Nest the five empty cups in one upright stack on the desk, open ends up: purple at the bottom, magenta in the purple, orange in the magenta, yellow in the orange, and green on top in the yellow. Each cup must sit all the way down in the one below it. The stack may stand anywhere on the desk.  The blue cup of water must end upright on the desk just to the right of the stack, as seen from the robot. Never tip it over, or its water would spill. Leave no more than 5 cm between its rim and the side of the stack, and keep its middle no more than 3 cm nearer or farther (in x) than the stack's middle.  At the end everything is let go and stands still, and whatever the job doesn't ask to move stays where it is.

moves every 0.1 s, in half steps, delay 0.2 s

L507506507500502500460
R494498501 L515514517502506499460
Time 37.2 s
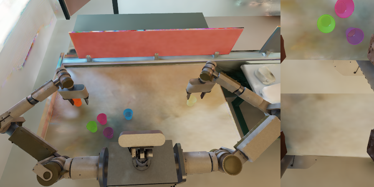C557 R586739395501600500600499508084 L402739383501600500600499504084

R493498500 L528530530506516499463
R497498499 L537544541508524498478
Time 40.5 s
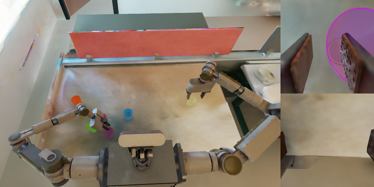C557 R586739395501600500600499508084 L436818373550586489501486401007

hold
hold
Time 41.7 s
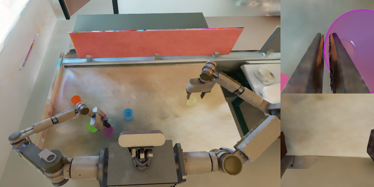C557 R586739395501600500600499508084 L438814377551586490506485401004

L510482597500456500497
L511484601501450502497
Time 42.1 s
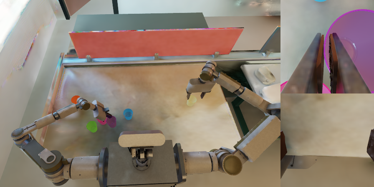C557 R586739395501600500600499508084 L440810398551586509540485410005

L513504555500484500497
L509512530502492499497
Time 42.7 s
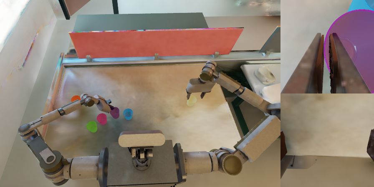C557 R586739395501600500600499508084 L442810411549585517553486416005

L500510500
L499520498498502501497
L501530497
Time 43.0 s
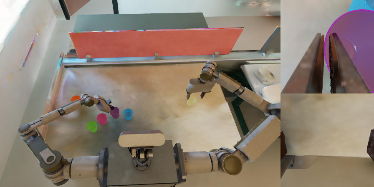C557 R586739395501600500600499508084 L442811411549585517553486416005

L502534499
L499524498
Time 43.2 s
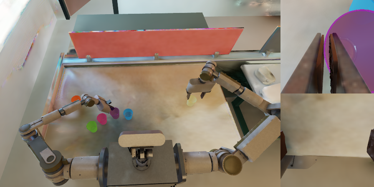C557 R586739395501600500600499508084 L442814411549586516553486416005

L499514498
L500508500500500500523
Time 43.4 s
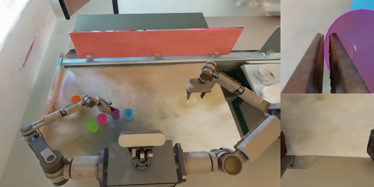C557 R586739395501600500600499508084 L442816411549586516553486416005

L500506500500500500523
L500502500500500500509
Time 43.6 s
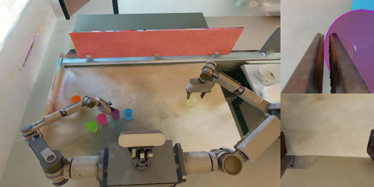C557 R586739395501600500600499508084 L442817411549586516553486416017

hold
hold
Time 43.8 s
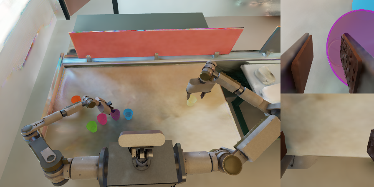C557 R586739395501600500600499508084 L442818411549586516553486416027

hold
L497490499
L496480498
L487466494501496502500
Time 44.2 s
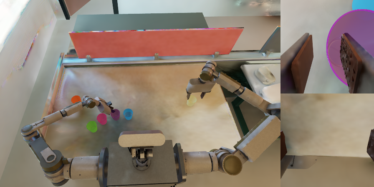C557 R586739395501600500600499508084 L442818411549586516552485416027

L479454492499492503500
L457456484495482508500
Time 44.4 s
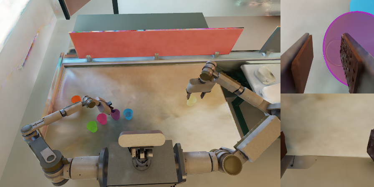C557 R586739395501600500600499508084 L441813409548586516554486417027

L440460476491470512500
L432470469486460516500
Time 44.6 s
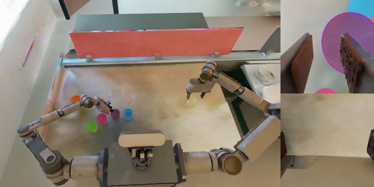C557 R586739395501600500600499508084 L437810408545588517559485421027

L428478467483456518500
L424484464482456516500
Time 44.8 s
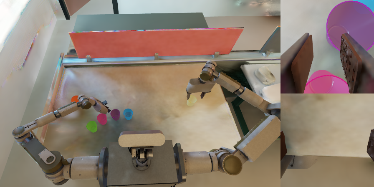C557 R586739395501600500600499508084 L430806404537591518571485432027

L424490464482456513500
L432500469485464509500
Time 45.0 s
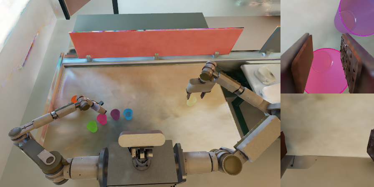C557 R586739395501600500600499508084 L420805399526595516585485450027

L441508473489474505500
L461516482494486501500
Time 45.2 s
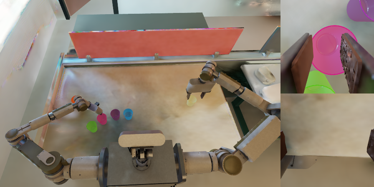C557 R586739395501600500600499508084 L414805397522596515590486459027

L480520491497494502500
L492512495
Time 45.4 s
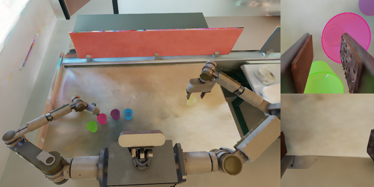C557 R586739395501600500600499508084 L409806395520597514593486465027

hold
hold
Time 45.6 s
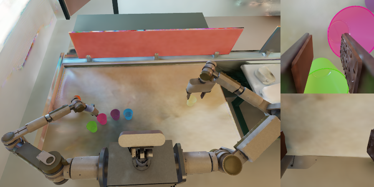C557 R586739395501600500600499508084 L409807395519597514593486466027

hold
L506512501
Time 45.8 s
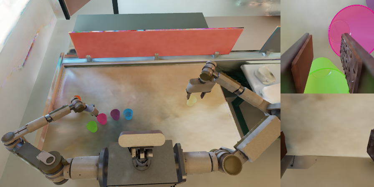C557 R586739395501600500600499508084 L409807395519597514593486466027

L508526502
L514544503
L515554505
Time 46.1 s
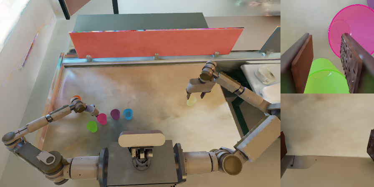C557 R586739395501600500600499508084 L409810395519597514593486466027

L510542501
L506528501
